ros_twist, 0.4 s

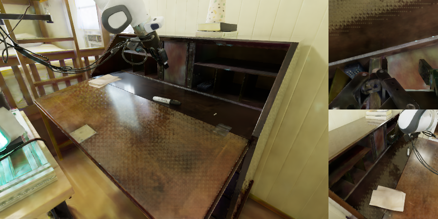R 640 -121 123, 47 -14 -87, 32 95 1, 47. Camera 60 -665 299, 65 60 -47, 68 -73 0

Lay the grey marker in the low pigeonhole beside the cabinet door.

twist: {linear: {x: -0.072, y: -0.036, z: -0.026}, angular: {x: -0.07, y: 0.00, z: -0.72}}
gripper: {position: 0.046}
